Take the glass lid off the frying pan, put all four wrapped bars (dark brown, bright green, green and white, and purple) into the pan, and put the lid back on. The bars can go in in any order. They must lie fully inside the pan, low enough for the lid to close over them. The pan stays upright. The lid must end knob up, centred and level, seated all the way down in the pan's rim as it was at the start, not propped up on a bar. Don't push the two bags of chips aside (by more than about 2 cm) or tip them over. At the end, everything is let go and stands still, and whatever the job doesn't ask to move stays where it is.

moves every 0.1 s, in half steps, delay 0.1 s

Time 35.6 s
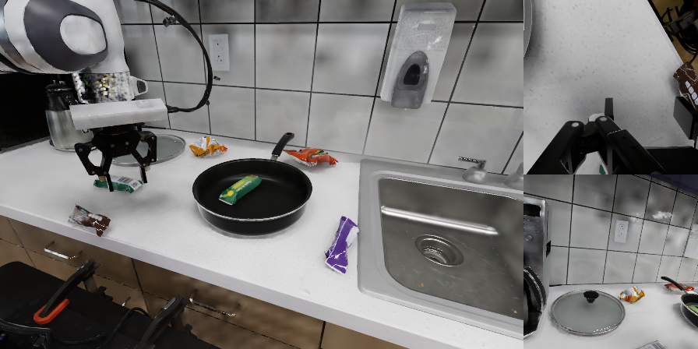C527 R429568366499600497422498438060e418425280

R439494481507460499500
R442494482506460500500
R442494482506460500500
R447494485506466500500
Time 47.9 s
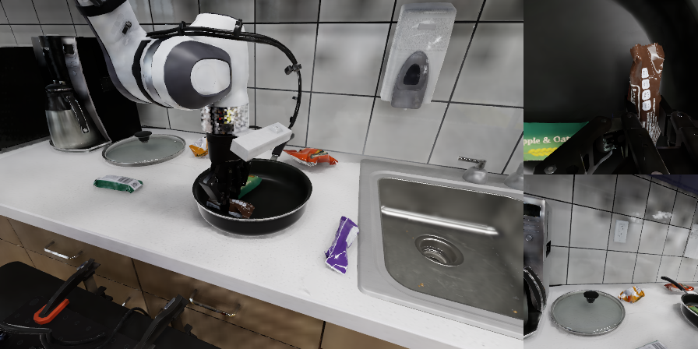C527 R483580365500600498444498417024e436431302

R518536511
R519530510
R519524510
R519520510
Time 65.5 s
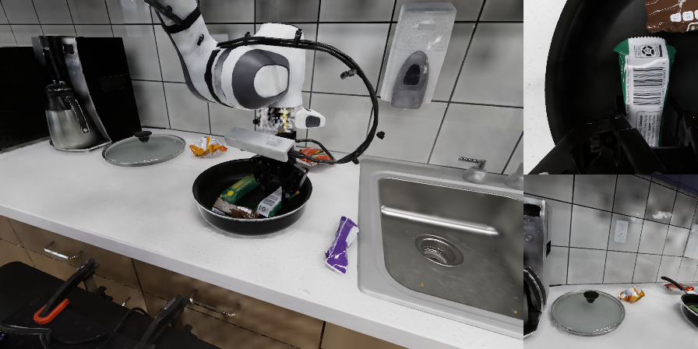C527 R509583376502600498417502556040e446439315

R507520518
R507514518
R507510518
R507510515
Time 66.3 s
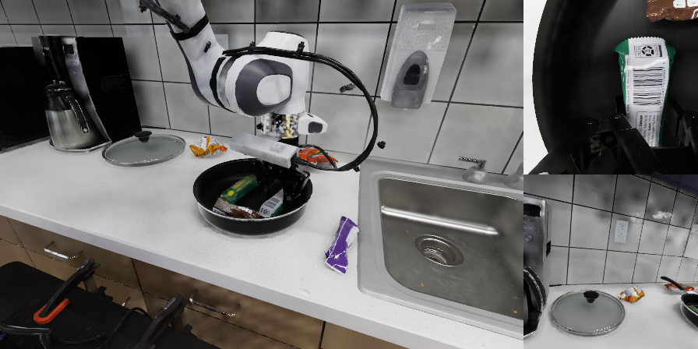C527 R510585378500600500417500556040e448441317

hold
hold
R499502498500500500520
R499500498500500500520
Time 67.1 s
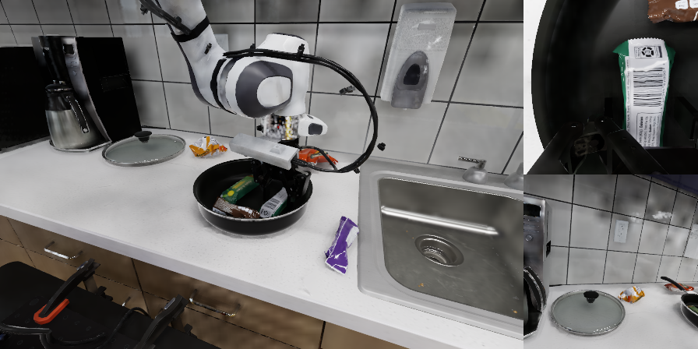C527 R510586378500600500417500556060e448441317

R498496501
R497496500
R499496498
R499496498
R499496498
R499496498
R499458498
R499422498
R502398493
R506388482497498500500
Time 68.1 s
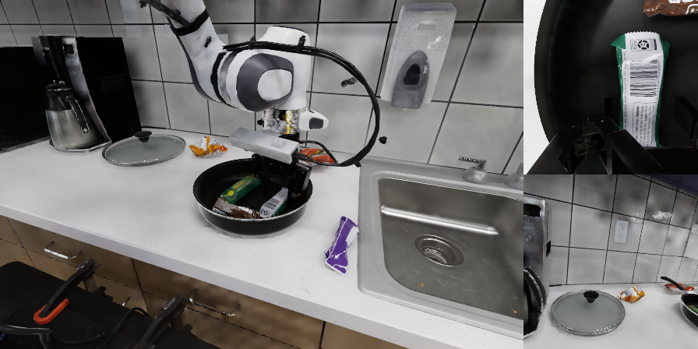C527 R510581379499600501417499556060e447440315

R523406459496496498500
R538426440495494497500
R554458424495494497500
R563480414493492498500
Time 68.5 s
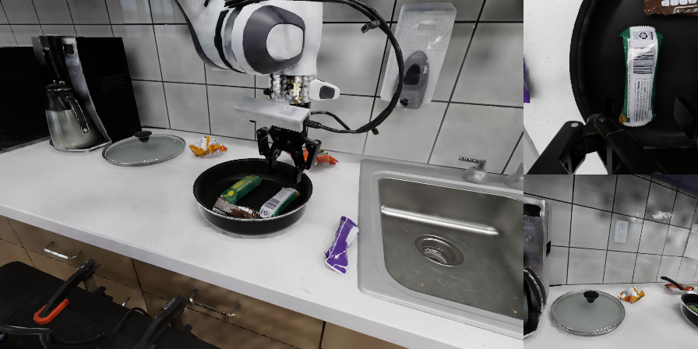C527 R515566376500600503416498554060e444435307

R565494410493492498500
R546498431494492500500
R544502435494492500500
R547506435494492500500
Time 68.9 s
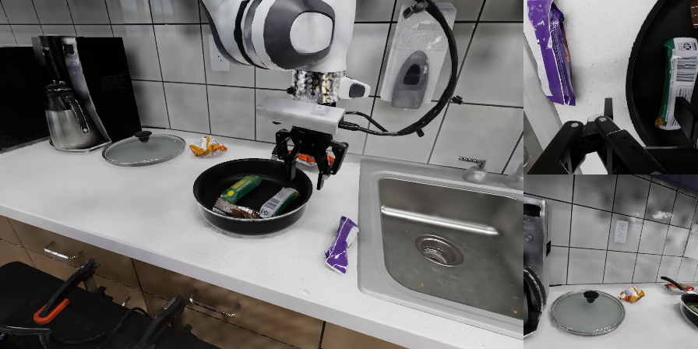C527 R524566366500600502415499552060e446434304

R553510430494492500500
R547510438494492500500
R545514445494494500500
R540514455496494501500
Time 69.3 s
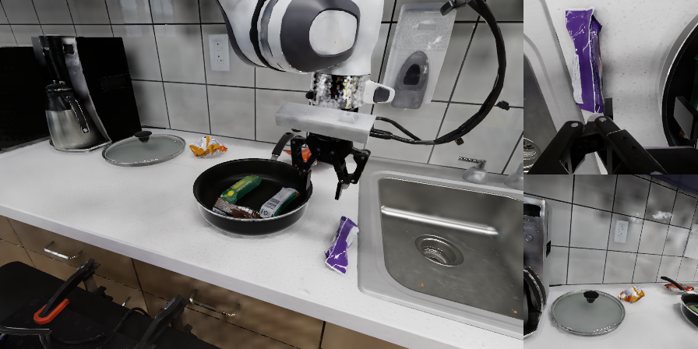C527 R530566358500600502413499550060e448434303

R538514462496496501500
R536514469
R530512474
R526512481497498500500
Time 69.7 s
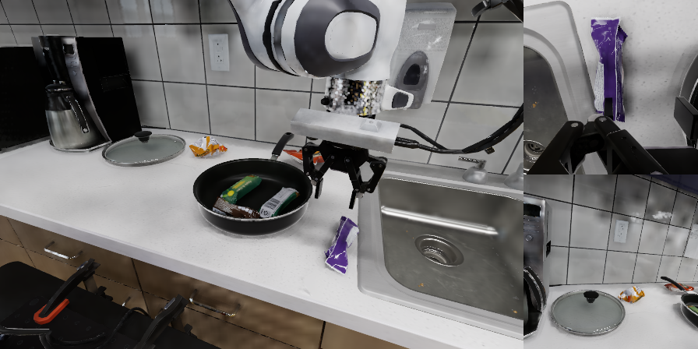C527 R535567352500600501412500548060e450435302

R522510483
R521510484
R522510483
R522510483498498501500
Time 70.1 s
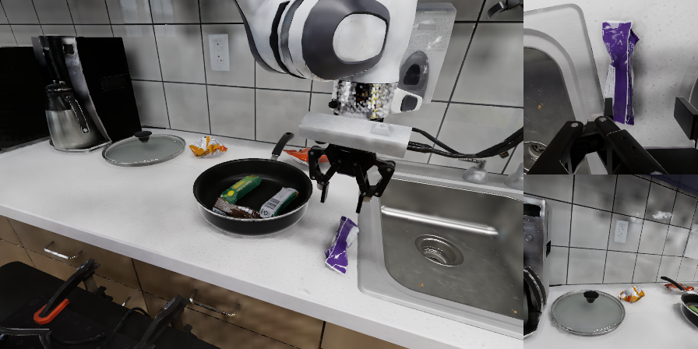C527 R537567350500600501412500547060e451435302

R519508486
R515508490
R510508494
R507508496
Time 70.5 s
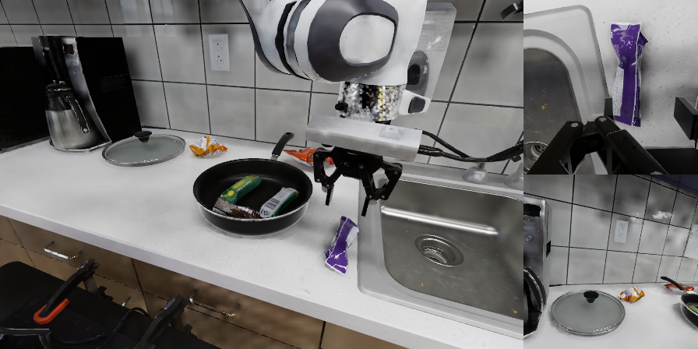C527 R539567348500600501412500547060e452436302

R507508496
R507506496
R505504496
hold
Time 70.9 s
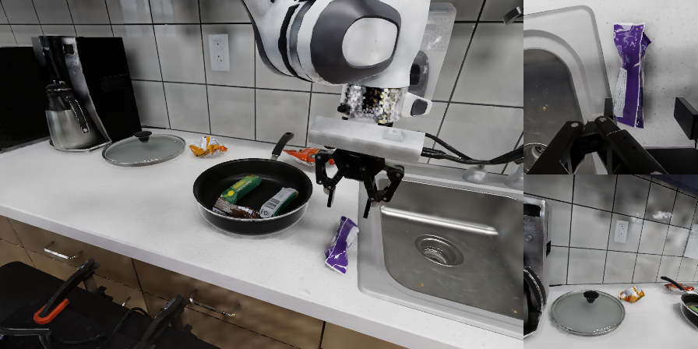C527 R540568348500600500411500547060e453436303

hold
hold
R497498503
R497498503
hold
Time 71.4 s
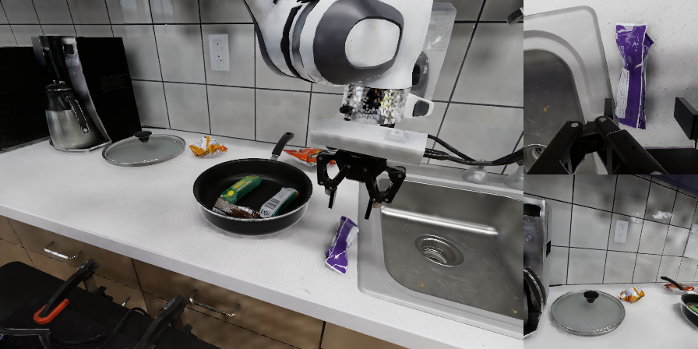C527 R540569348500600500411500546060e453437303

hold
hold
hold
R500528494500502500506
R502552493500502500506
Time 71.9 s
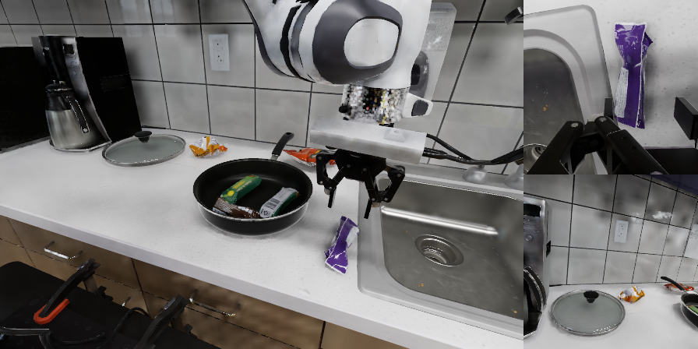C527 R540569348500600500412500547061e453437304

R503558492499502498505
R508564493
R510560496
R510554499
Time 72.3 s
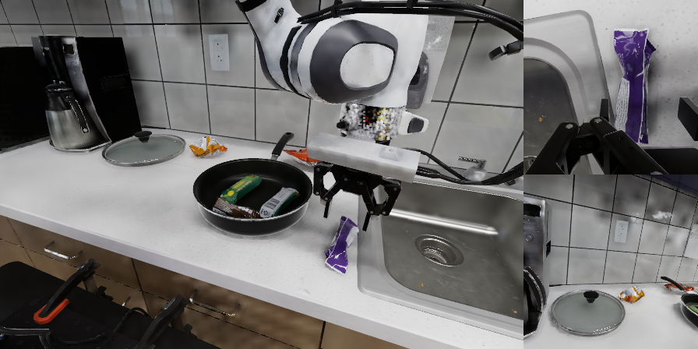C527 R539576347498600499412499548067e455439306

R508546501
R507538505
R508532506
R507528508505500496500
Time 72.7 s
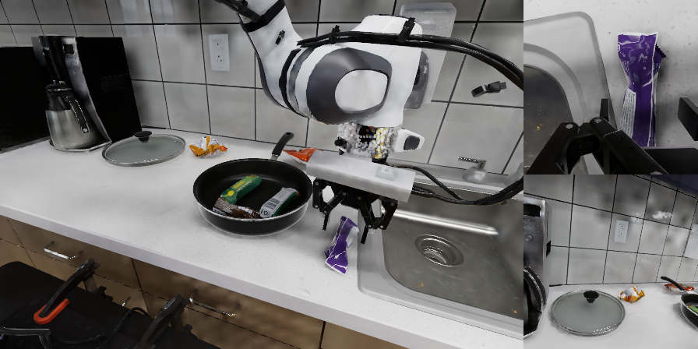C527 R540582346498600498412500548067e458442309

R508526506505500496500
R510526505
R510526505
R510520505
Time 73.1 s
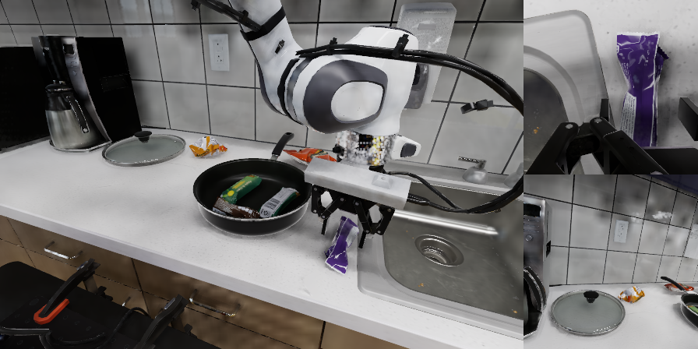C527 R539585346498600498412500548067e459443310

R510514505
R510510505
R511506506505498496500
R508506503
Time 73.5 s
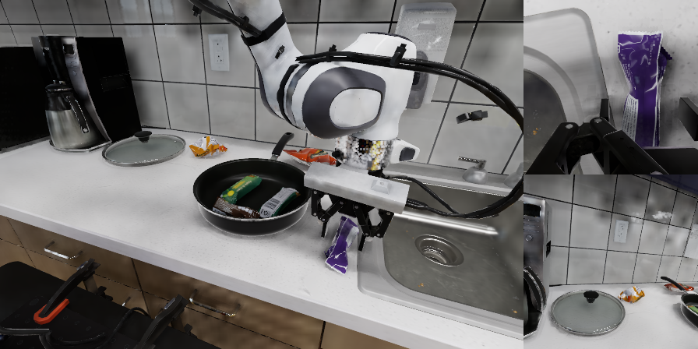C527 R540586346499600499412500548067e460444311

R504504502
hold
hold
hold
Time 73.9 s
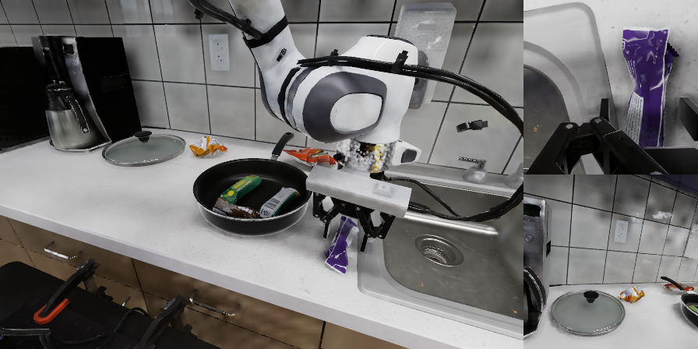C527 R541587347500600500412500547067e461444310

hold
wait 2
R499500498500500500460
R499500498500500500460
R499500498500500500460
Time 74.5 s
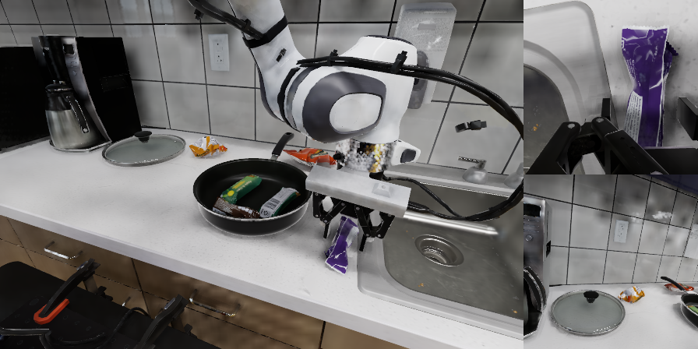C527 R541587347500600500412500547055e461444310

R499500498500500500460
R499500498500500500460
R499500498500500500463
R499500498500500500472
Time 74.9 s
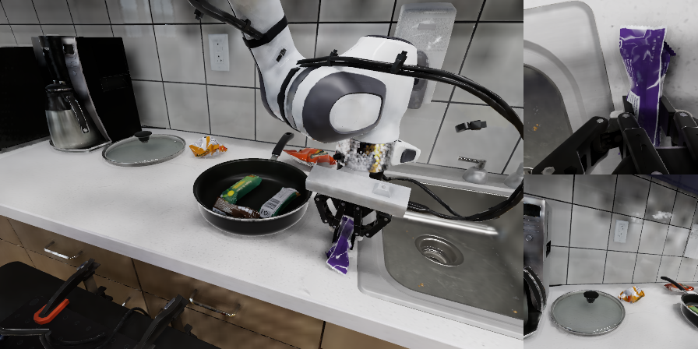C527 R541587347500600500412500547027e461444310

R499500498500500500474
R499500498500500500474
R499500498500500500474
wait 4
R499464498
R499426498
R496398501
R489378499
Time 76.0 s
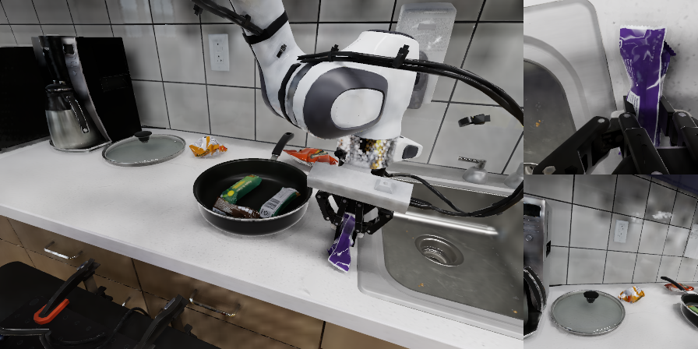C527 R542584347501600501412500547026e460443309

R469388511
R455404521494504502490
R435434535494506502490
R423456546491508502490
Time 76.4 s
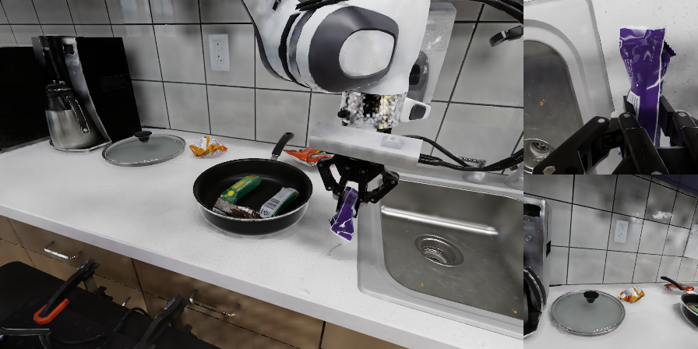C527 R540569351501600504412499547026e453437304

R420470545491508502490
R420480548493506501490
R421484550493506501490
R421486550493508501490
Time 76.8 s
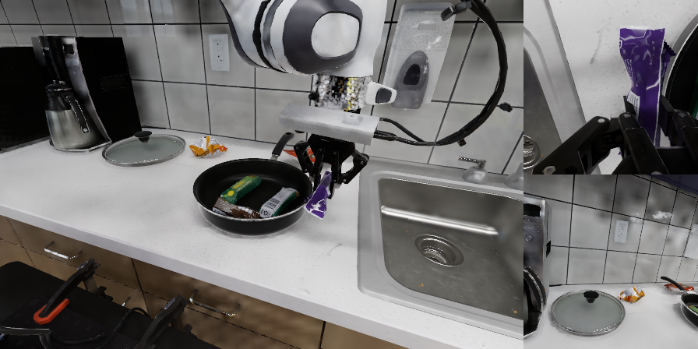C527 R530566361500600503413499549026e448435303

R441486533494506500490
R441486535493506498490
R439484537493506498490
R430484547493508498490
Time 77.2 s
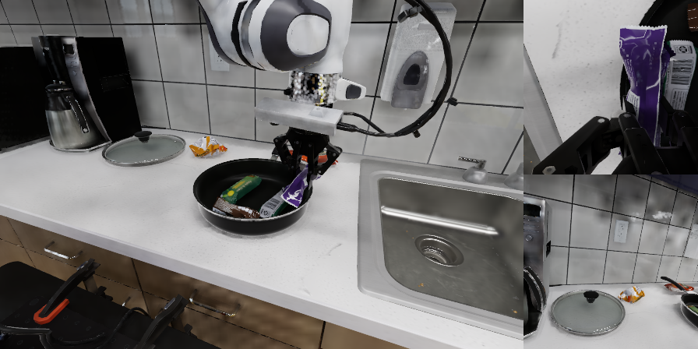C527 R519566369499600502414498550026e445434305

R444486536494506500490
R442488537495506497490
R441488538495506497490
R434490546495508497490
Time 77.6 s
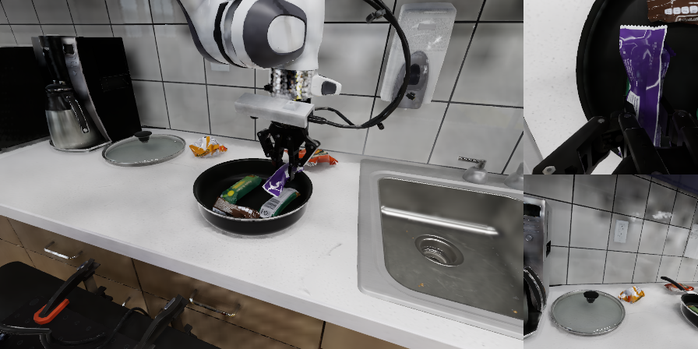C527 R512566377499600502414498552026e443434306

R433502550495508497490
R437514549495508497490
R455538534495506497490
R473558524496506495490
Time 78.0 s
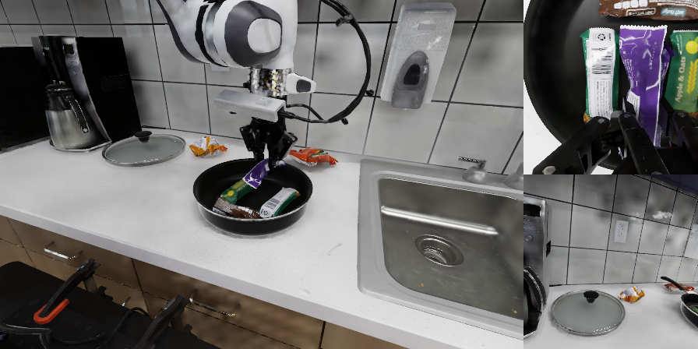C527 R501567385498600502416497553026e441434308

R491554511496506495490
R500556506496504495490
R501548504497504497490
R500544506
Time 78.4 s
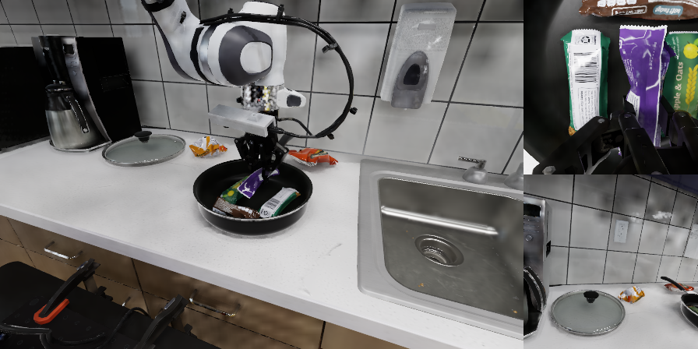C527 R499575386499600501416499554026e442437313

R500538506
R498532507
R498526507
R498522507
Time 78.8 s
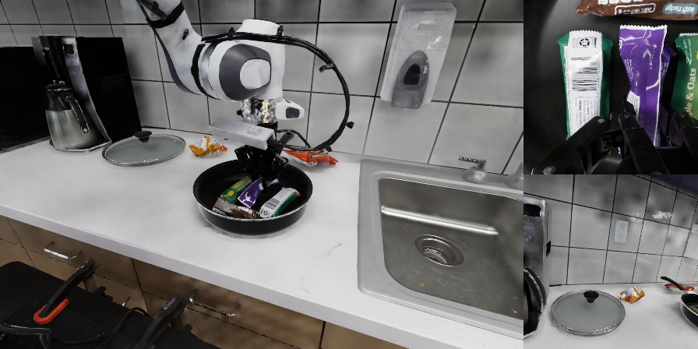C527 R499581386500600501416500554026e444439316

R498520507
R498520507
R499520508
R499514508
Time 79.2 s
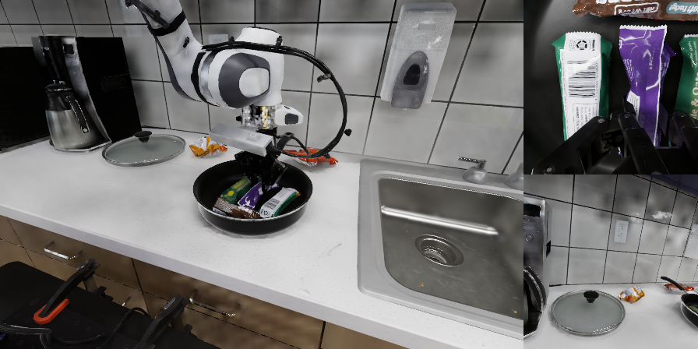C527 R499584386500600500416500554026e445440318

R501510507
R501504507
R501500507
R501500507
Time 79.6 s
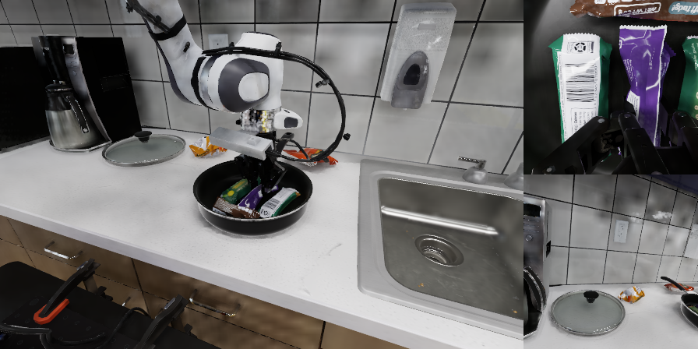C527 R499585386500600500416500554026e445441319

R501500507
R501500507
R501500507
R502500506
R504500505
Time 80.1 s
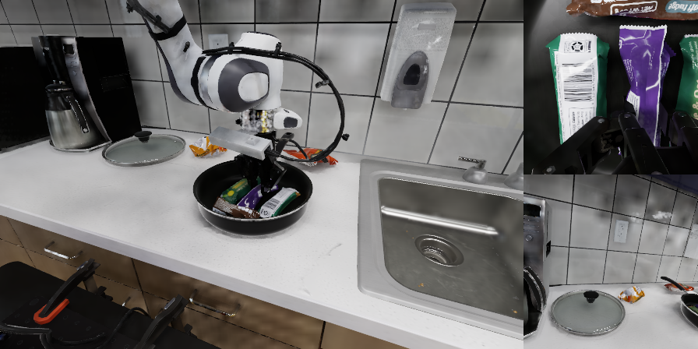C527 R499585387500600501417500555026e445441318

hold
hold
hold
hold
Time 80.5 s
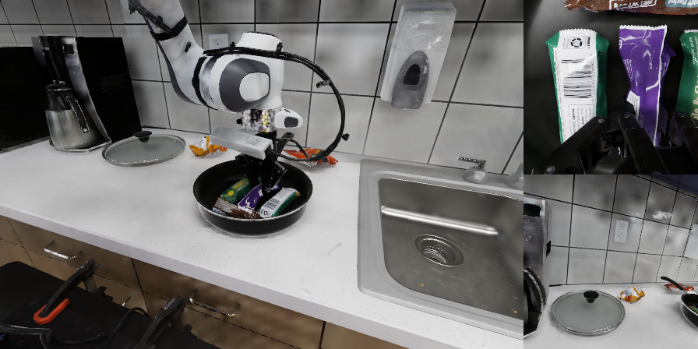C527 R499585387500600501417500556026e446441319

hold
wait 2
R499498498497500500520
R499498498497500500520
R499498498497500500520
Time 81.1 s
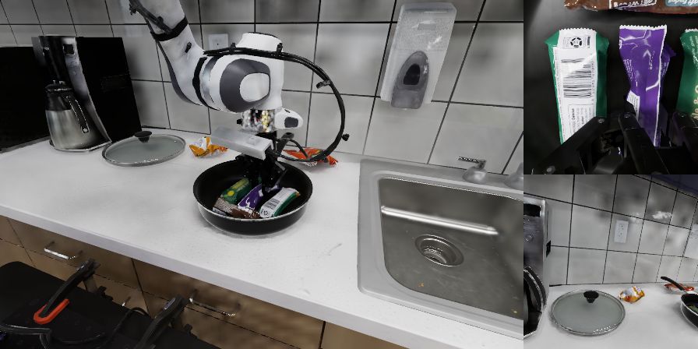C527 R499585387500600501417500556030e446441319

R497500497497500500513
R497500497497498500505
hold
hold
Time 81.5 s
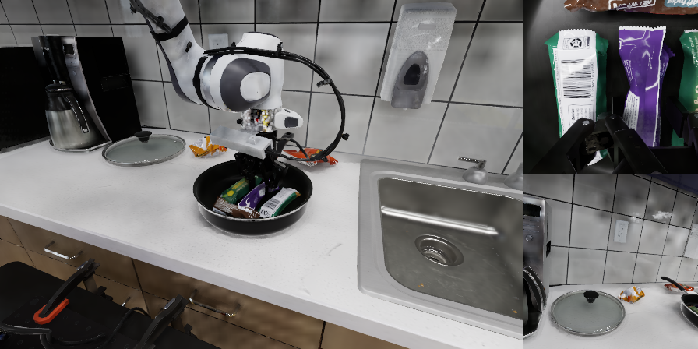C527 R499585387500600500417500556046e446441319

hold
hold
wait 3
R502462499
R502424499
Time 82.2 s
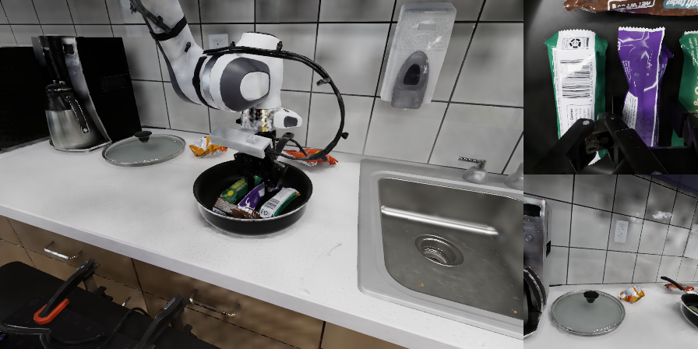C527 R499585387500600500417500555046e445441318

R496398501
R489386502
R466398513
R449414523
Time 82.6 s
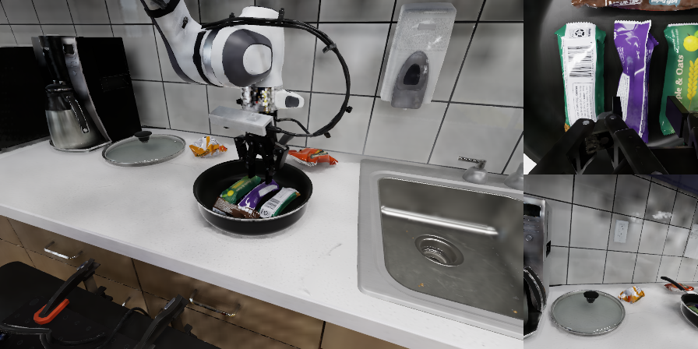C527 R499574389500600499417501555046e442438314

R431440536
R422460544
R419474547
R439484534
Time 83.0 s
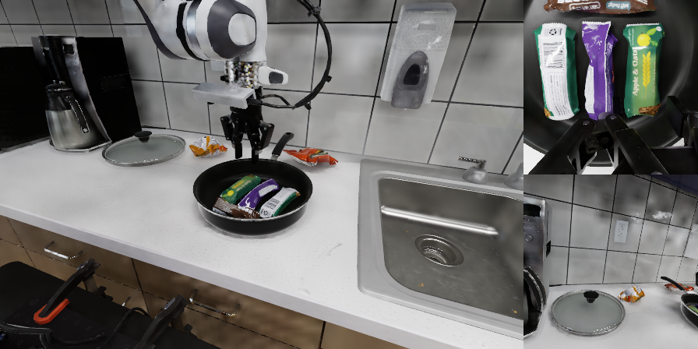C527 R489564395500600499417501555046e438434310

R442488534
R441490538
R431492546
R442494540
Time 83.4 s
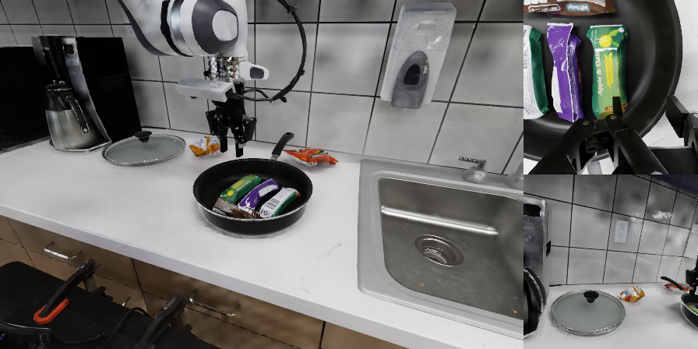C527 R478563402500600500417501555046e435434311

R440498544
R438500548
R431502555
R444504546
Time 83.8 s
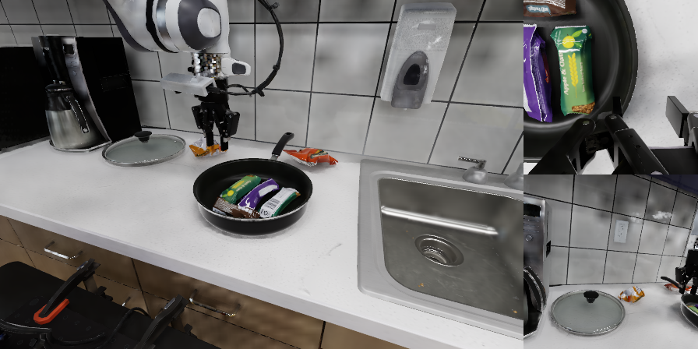C527 R469562408500600500417500555046e433435313

R441504548
R441504551
R432504556
R446504547
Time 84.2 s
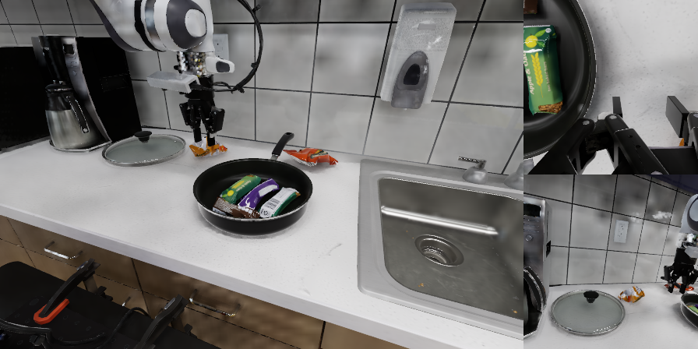C527 R460562415501600500417501555046e431436316

R443504550
R440504552
R431504557
R443504550
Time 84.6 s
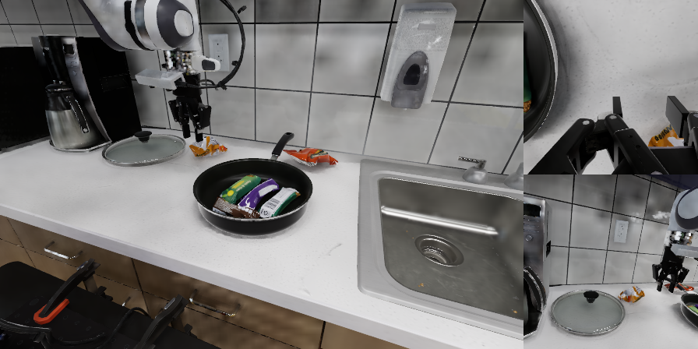C527 R449561423501600500417501555046e429438320

R441504551
R438504554
R430504560
R443506550
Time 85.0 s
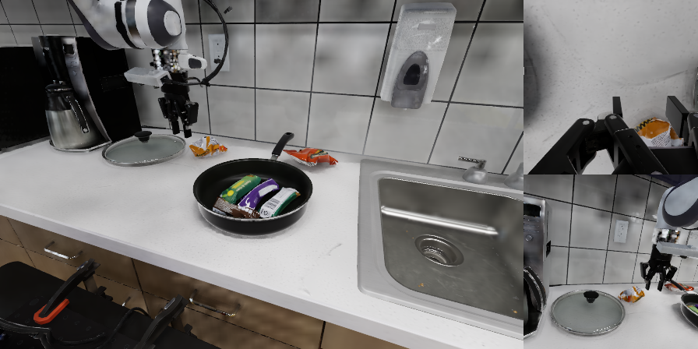C527 R440561429501600500417501555046e427440324

R440506552
R438506554
R430504560
R441506551
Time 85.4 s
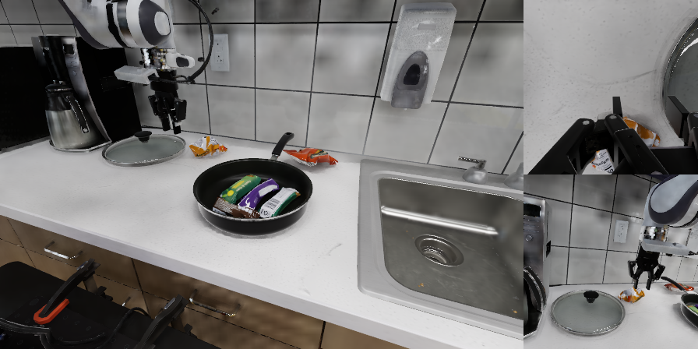C527 R431561436501600500417501555046e425443328

R438506554
R435506556
R427506563
R441506554
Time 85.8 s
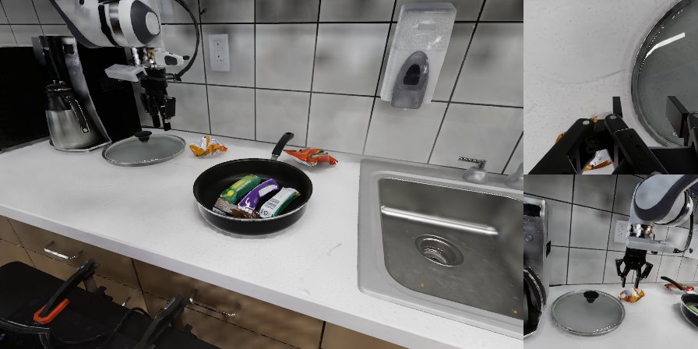C527 R420561443501600500417501555046e421448333

R439508555
R436508558
R429506562
R438506554
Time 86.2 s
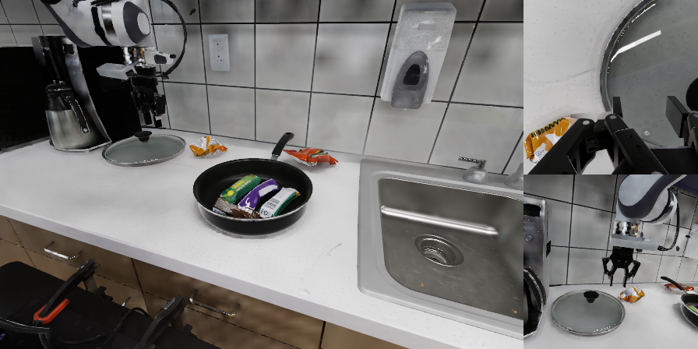C527 R410561450501600500417501556046e419453338

R444506551
R453508546
R457506542
R462506538
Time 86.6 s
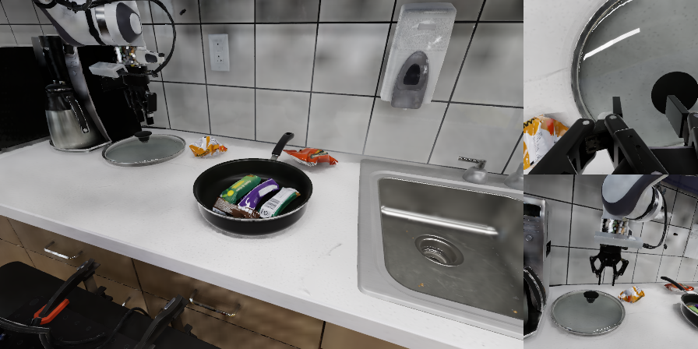C527 R403561455501600500417501556046e416457342

R467506532
R471506528
R476506524
R477506522
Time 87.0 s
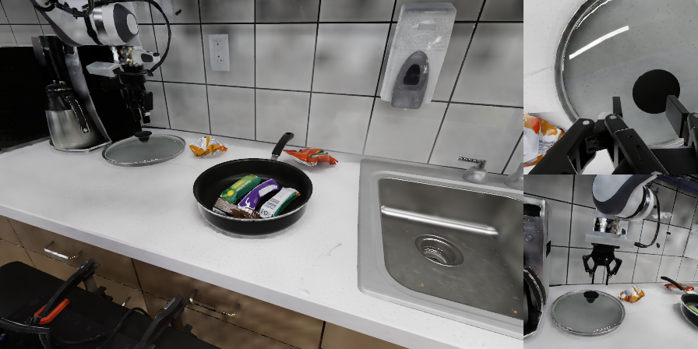C527 R399561459501600500417501556046e414462344

R476506521
R476506521
R480506517
R485506513
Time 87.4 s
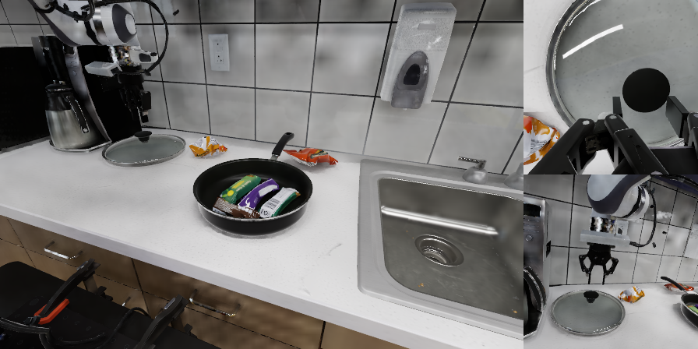C527 R397561461501600500417501556046e413464346

R489506509
R491504508
R493504504
R494502502
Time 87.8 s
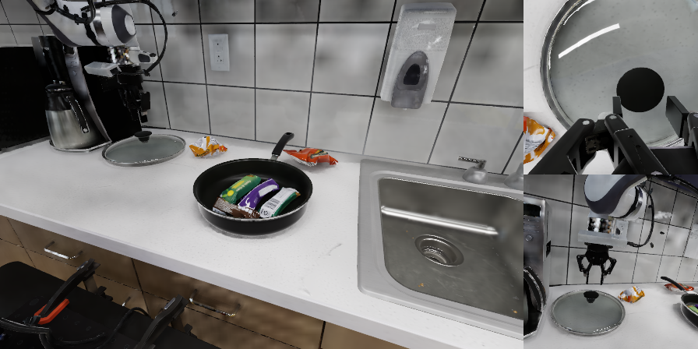C527 R396561462501600500417501556046e413465347

hold
hold
hold
hold
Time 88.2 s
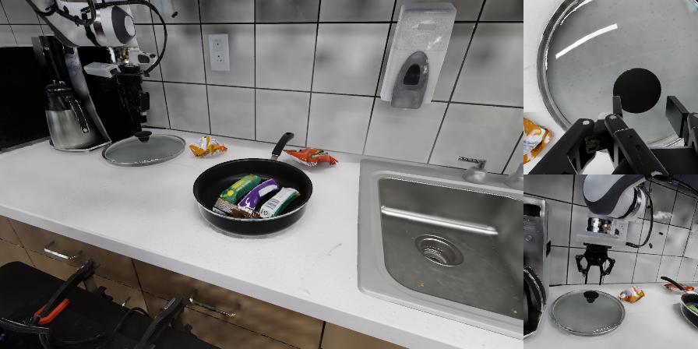C527 R395562462501600500417501555046e413466347

R503526500501500502540
R501546502501500502540
R500552503501500502539
R500556506503500500531
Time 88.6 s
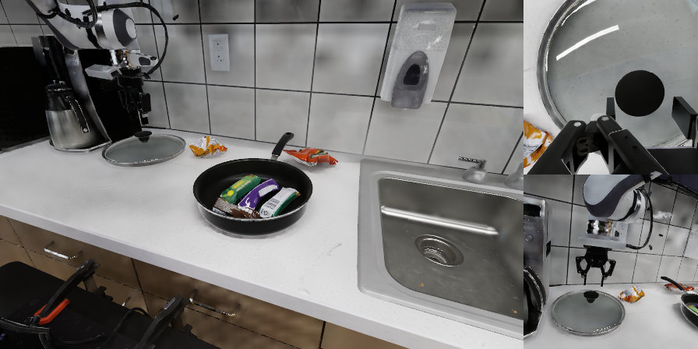C527 R396564462501600498417501556061e413467348

R498550507504500502522
R498542510504500502514
R499534508506500500505
R498528510
